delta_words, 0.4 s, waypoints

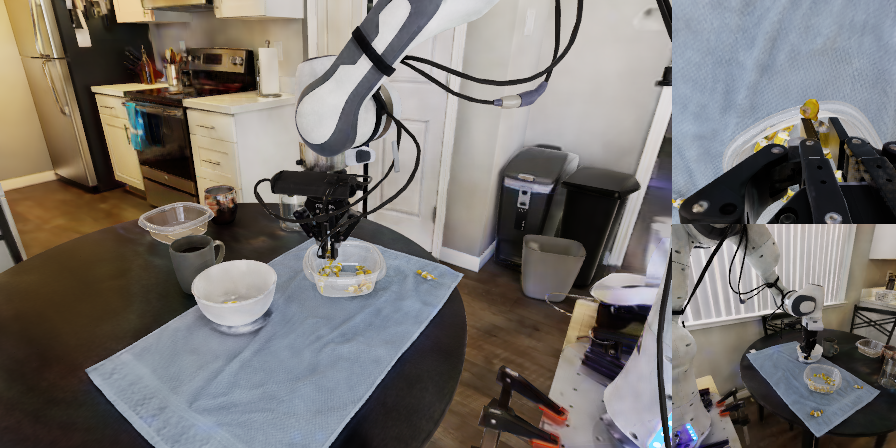R -16 375 695, 3 100 -2, -94 3 33, 13. Camera 502, 0 41 91, 100 1 0

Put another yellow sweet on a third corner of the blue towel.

R left 48 down 12 near 165 tipaway 1 ccw 10 tipleft 2 close 13
